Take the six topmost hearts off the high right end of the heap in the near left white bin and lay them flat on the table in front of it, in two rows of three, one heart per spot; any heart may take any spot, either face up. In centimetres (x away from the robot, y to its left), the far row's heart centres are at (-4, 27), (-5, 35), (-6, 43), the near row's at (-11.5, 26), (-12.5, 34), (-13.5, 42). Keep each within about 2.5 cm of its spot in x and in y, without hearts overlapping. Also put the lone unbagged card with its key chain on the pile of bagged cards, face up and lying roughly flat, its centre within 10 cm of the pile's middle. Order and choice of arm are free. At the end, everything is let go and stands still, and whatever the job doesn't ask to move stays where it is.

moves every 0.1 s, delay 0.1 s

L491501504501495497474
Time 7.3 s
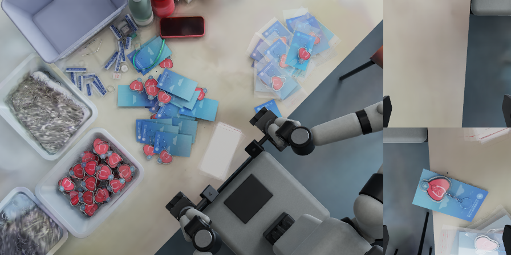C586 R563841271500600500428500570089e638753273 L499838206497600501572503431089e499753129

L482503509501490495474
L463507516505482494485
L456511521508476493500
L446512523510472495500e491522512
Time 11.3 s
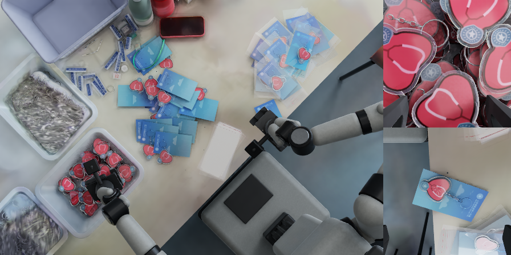C586 R563841271500600500428500570089e638753273 L426864236479587544591500542062e496792163

L500504499
L501503499
L501503499
L501502499
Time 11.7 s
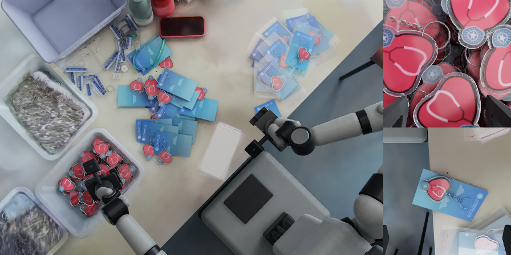C586 R563841271500600500428500570089e638753273 L425864236479587545591500542062e496792163

L501502499
L501502499
L501502499
L501502499
L501502499
L501502499
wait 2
L501501500500500500475
L500500500500500500475
L501500499500500500485
L500500498500499500493
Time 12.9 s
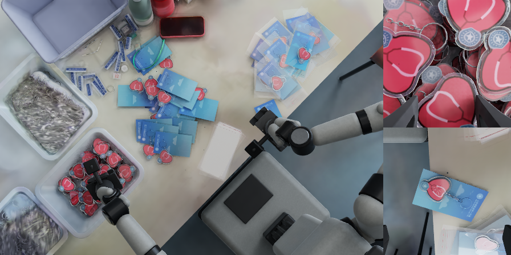C586 R563841271500600500428500570089e638753273 L426863237479587545591500542045e496792163

L500496498500499500493
L500492498499499500493
L499478498
L498464499
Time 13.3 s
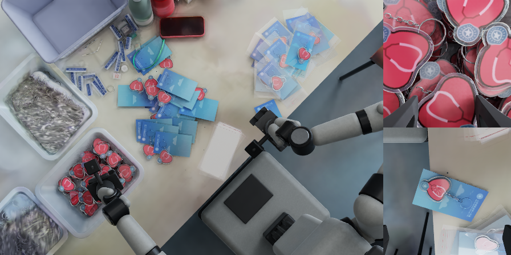C586 R563841271500600500428500570089e638753273 L427863236480587544590499543045e495792161

L501465494
L505473488
L504488489
L501500491
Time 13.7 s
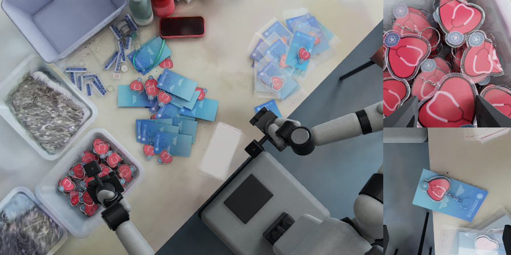C586 R563841271500600500428500570089e638753273 L429852235479587545591500542045e494789155

L498499497
L497496499
L497495500
L498495501
L498496500
L498497500
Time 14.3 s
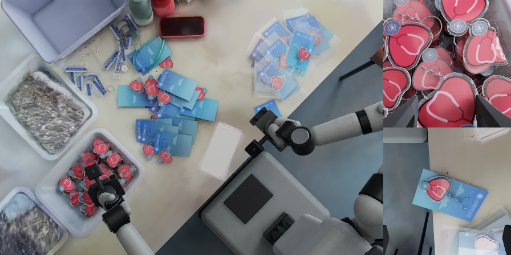C586 R563841271500600500428500570089e638753273 L429853233479587544590500543045e494790153

L499497501
L499498501
hold
hold
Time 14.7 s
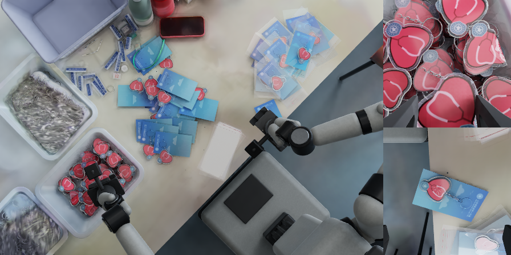C586 R563841271500600500428500570089e638753273 L429852233479587544590500543045e494790152

hold
L506499492
L513499485
L526503467
L537509453499499499490
L545513444498498499490
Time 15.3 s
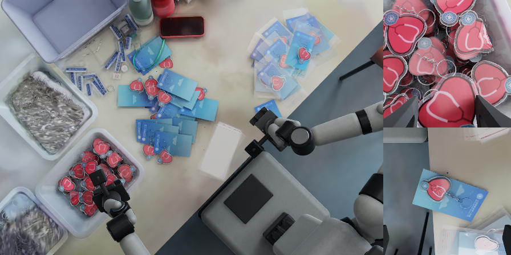C586 R563841271500600500428500570089e638753273 L435849227478585547590500543045e496791142

L546516441496498499490
L548521444497499498490
L547525446497499498490
L546539448497500498490
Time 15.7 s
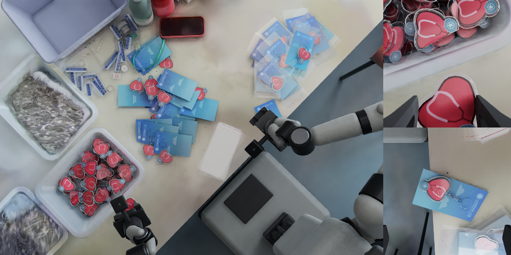C586 R563841271500600500428500570089e638753273 L451850208475585547589500546045e504790119

L548551452496501497490e541521463
L544565461497500496490e540533475
L540572470498499494490
L522551486500500496490
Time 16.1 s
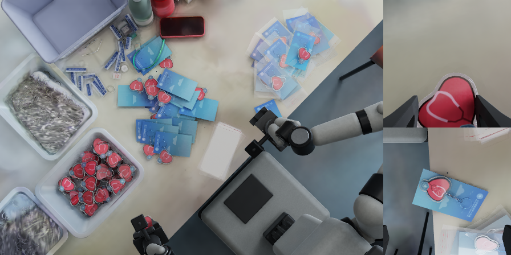C586 R563841271500600500428500570089e638753273 L465867192476587544589502546045e515794106

L503528495
L497513501e501507503
L498507501e504508502
L499503501
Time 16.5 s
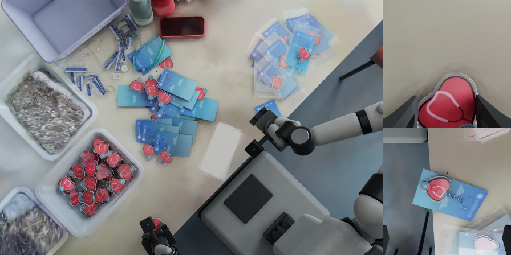C586 R563841271500600500428500570089e638753273 L468879189477587543589501546045e517796106

L502503499
L503503499
L503503499
L502503499
L503503499
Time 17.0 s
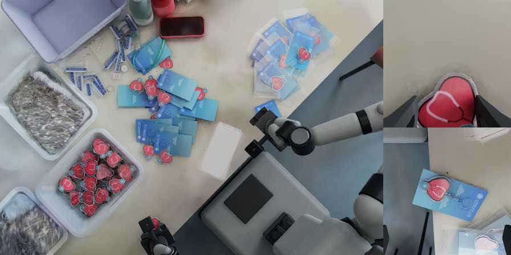C586 R563841271500600500428500570089e638753273 L468879190476587544589501546045e517797106

L502503499
L501502499
hold
hold
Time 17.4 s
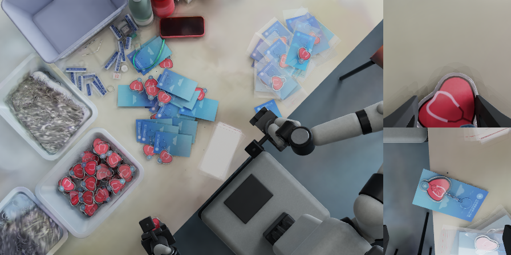C586 R563841271500600500428500570089e638753273 L468879189477587544589500546045e518797106

hold
L500499500500500500518
L500498500500500500518
L500489501500500500514
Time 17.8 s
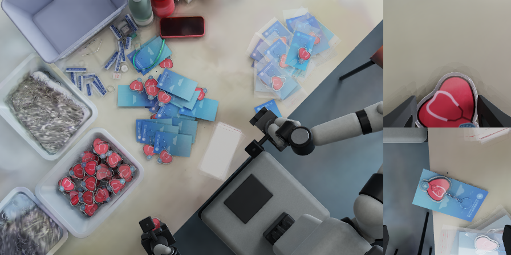C586 R563841271500600500428500570089e638753273 L468879189477587544589500546054e518797106

L500480502501500501500
L497460511503500502500e510505495
L496450516504500501500e508508499
L486449534507499501500
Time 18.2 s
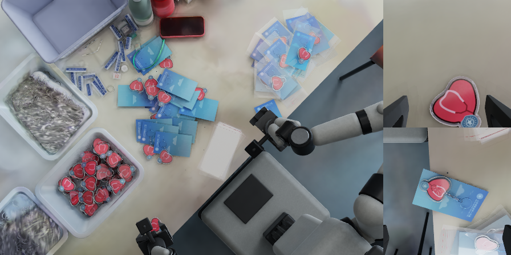C586 R563841271500600500428500570089e638753273 L465866191475586545588502547061e517797107

L476453547507499503500
L465462556507499505500
L454466559507498507500e464498545
L452475563507498507500e474513554
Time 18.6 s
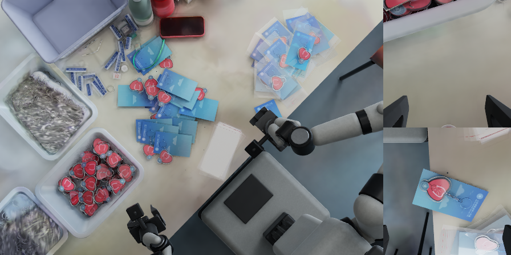C586 R563841271500600500428500570089e638753273 L458856207474582551588498548061e510796115

L454480567507499505500
L459485570507500503500
L460486569507499504500
L462487569507500504500
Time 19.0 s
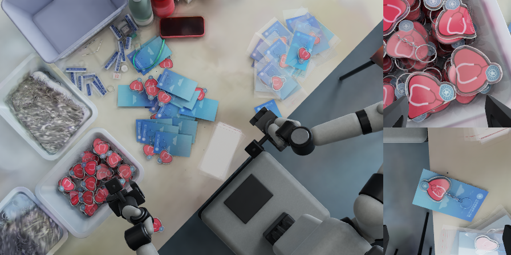C586 R563841271500600500428500570089e638753273 L440853230468577555587501550061e501800137

L464489570507500503500
L471498557506500502500
L478505546505501502500
L489510527503501501500
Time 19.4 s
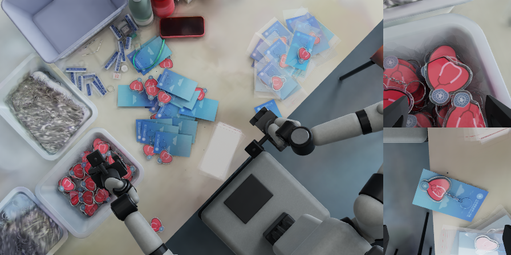C586 R563841271500600500428500570089e638753273 L426853252464572559586501551061e498798161

L497511512
L500502507
L498498502
L498496502
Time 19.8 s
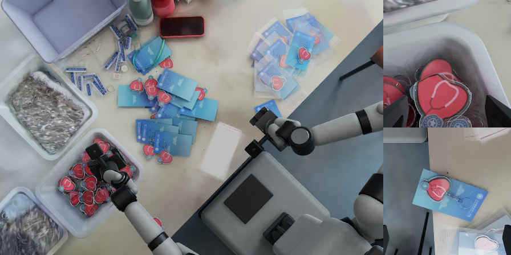C586 R563841271500600500428500570089e638753273 L425858256465572560586500551061e499797170

L497495502
L497495501
L498496501
hold
hold
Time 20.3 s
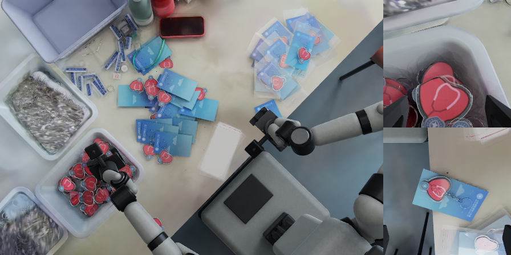C586 R563841271500600500428500570089e638753273 L424857256465571560586500551061e499797170

hold
L498505501
L497511501
L498514501
L500512503
L499508504
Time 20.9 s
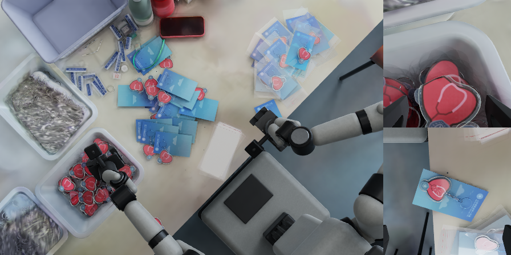C586 R563841271500600500428500570089e638753273 L423861256464571560586500551061e500797173

L499505504
L500505503
L501506501
L502504501
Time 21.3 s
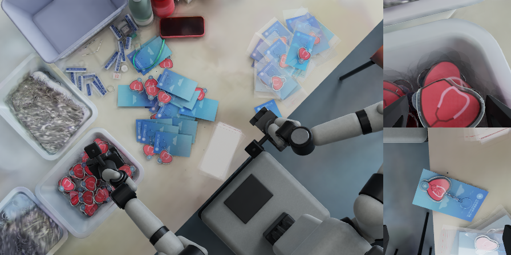C586 R563841271500600500428500570089e638753273 L422863257464571561586500551061e500796176

L502504500
L502503500
L502503500
L502503500
L502504499
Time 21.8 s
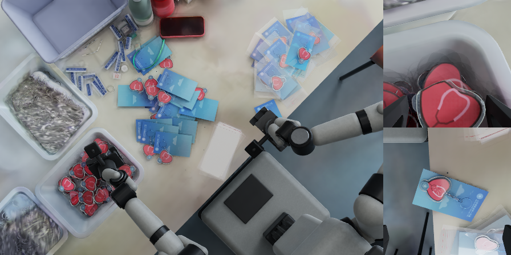C586 R563841271500600500428500570089e638753273 L422863258464571561586500551062e500796176

L502503500
L502502500
L501502500
hold
L501501500500500500477
L501501499500500500477
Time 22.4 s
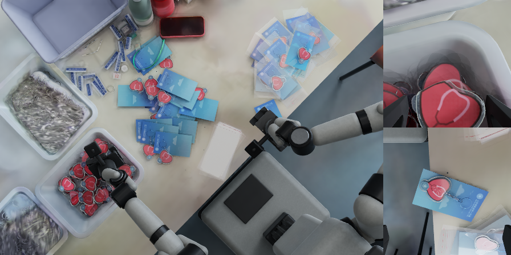C586 R563841271500600500428500570089e638753273 L422863258464571561586500551057e500796177

L501501499500500500487
L501501499499500500492
L501497500499500500492
L501492500499500500492
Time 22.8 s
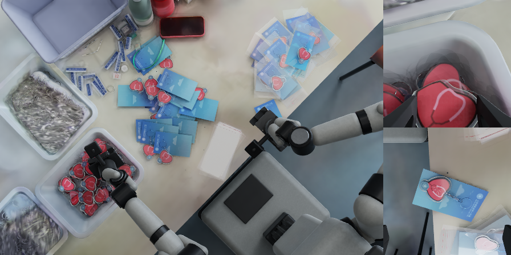C586 R563841271500600500428500570089e638753273 L423863258464571561586500550047e500796176

L500478499
L497465497
L498467489
L502476482
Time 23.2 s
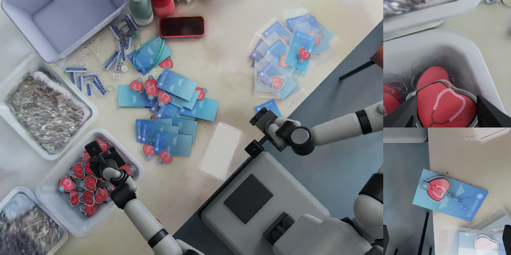C586 R563841271500600500428500570089e638753273 L425855258466571561587499550047e499796171

L502493484
L500504488
L498501496
L498497499
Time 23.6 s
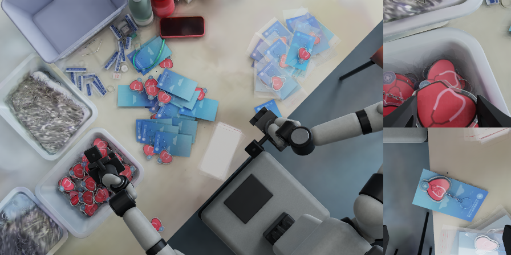C586 R563841271500600500428500570089e638753273 L425852254465571561587500550047e498797164

L497497500
L497496500
L498497499
L498498499
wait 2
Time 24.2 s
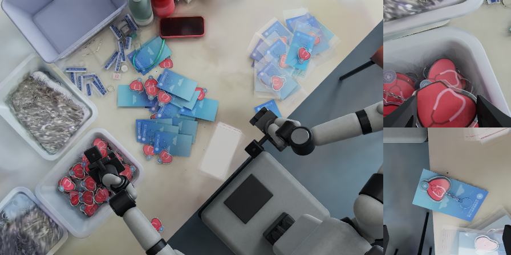C586 R563841271500600500428500570089e638753273 L425852254465571560586500550047e498797163

L506498490501501500490
L512499480501502500490
L522503457499504500490
L530509439498504500490
L533510429497505500490
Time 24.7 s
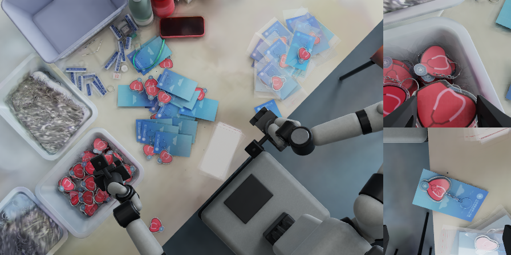C586 R563841271500600500428500570089e638753273 L434849243468570564589499545047e499797146

L533510428497505500490
L536508431498505500490
L537508432498506500490
L536525438497506500490
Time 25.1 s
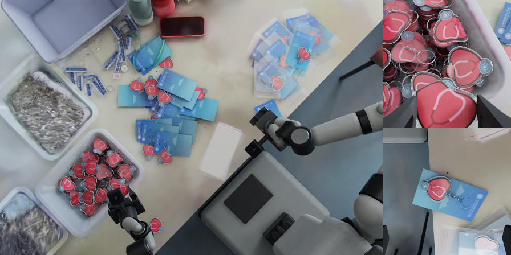C586 R563841271500600500428500570089e638753273 L447848217472568567592499539047e503789121

L536541443495506499490
L531554468496506497490
L513545479495502499490e516535490
L500548495
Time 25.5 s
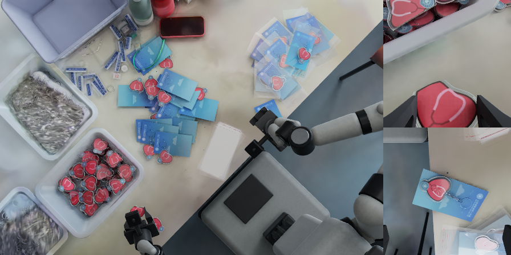C586 R563841271500600500428500570089e638753273 L455863204475571566594502534047e505780113

L502549498
L504540504503499497490
L500516507
L492502505
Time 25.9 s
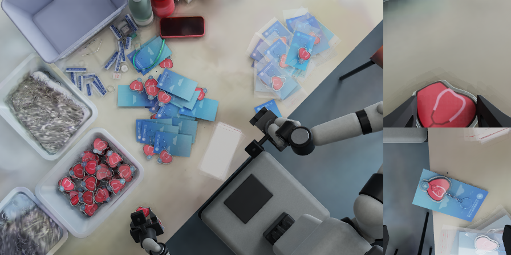C586 R563841271500600500428500570089e638753273 L457879202477573565594499535047e513798112

L497500504
L502503501
L503502500
hold
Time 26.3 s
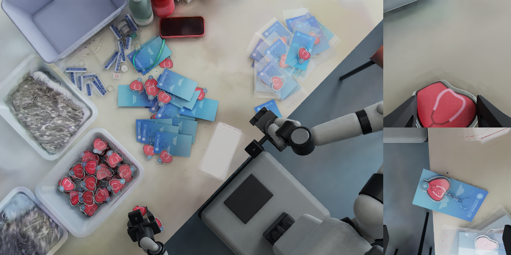C586 R563841271500600500428500570089e638753273 L455879203475572565594500535047e513800113

hold
L501499501501501500515
L500499501500501500515
L501490500499501500512
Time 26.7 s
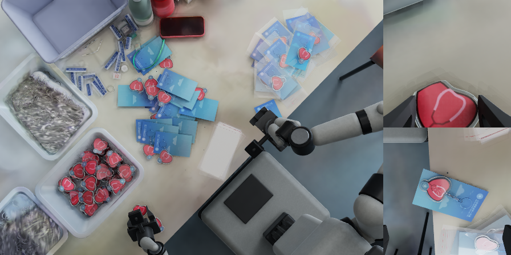C586 R563841271500600500428500570089e638753273 L455879203476571566594500535054e513799113

L500480500
L498457504497503499500
L496442505495505499500
L489441523492508500500
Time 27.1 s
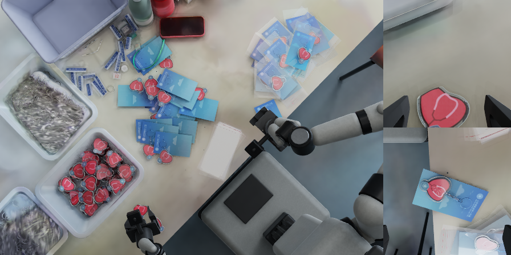C586 R563841271500600500428500570089e638753273 L456868204479573566595498532060e509793113

L484452538489509499500
L481468562493509497500
L467472574496508500500
L466477581496508501500
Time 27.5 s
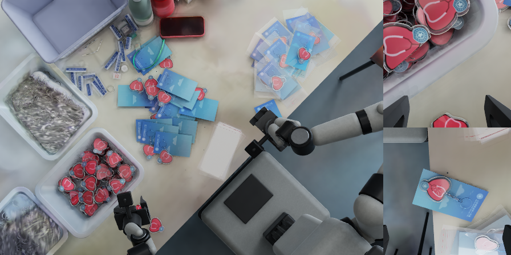C586 R563841271500600500428500570089e638753273 L449855217489583555598499521060e501789125

L472483581495509500500
L477494566497507500500
L482503552498506500500
L491511529499503500500
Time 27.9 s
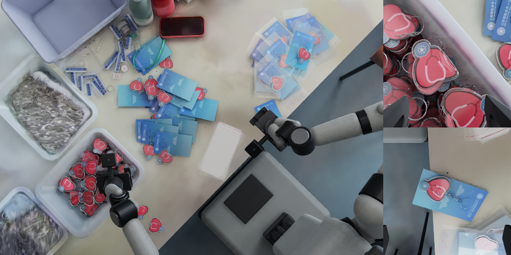C586 R563841271500600500428500570089e638753273 L438853243494586550599501511060e495790154

L499514512
L501506505
L498503500
L499500500
